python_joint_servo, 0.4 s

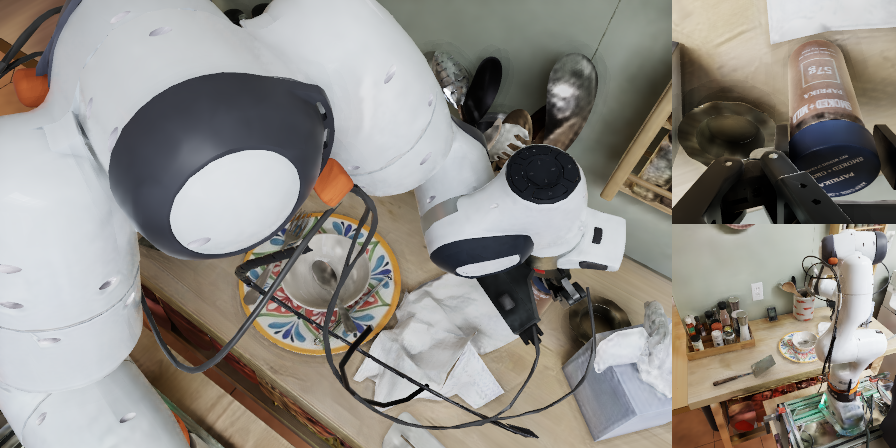R joints -8 15 -16 -134 24 172 -19, 538 -284 88, 34 -18 -92, 47 88 0, 55. Camera 15 -271 821, 46 34 -82, 60 -80 1
arm.servo_j([-0.148, 0.257, -0.283, -2.341, 0.423, 2.998, -0.329])
arm.gripper.move(0.055)

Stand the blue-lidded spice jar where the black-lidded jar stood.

arm.servo_j([-0.154, 0.274, -0.277, -2.329, 0.427, 3.007, -0.332])
arm.gripper.move(0.009)
